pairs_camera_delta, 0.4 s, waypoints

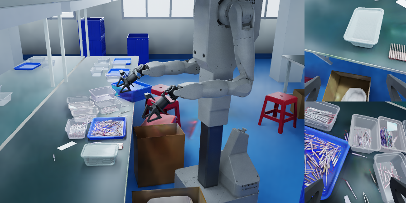R -234 -92 2129, -78 63 4, -35 -48 80, 89. L -32 92 1623, -72 69 -11, -30 -16 94, 89. Base. Camera 872, 0 -94 -34

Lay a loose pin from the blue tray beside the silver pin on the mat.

R: position x=+0 y=+0 z=+0 | L: position x=+0 y=+0 z=+0 | base forward=+20 left=-1 turn_left=+0.0
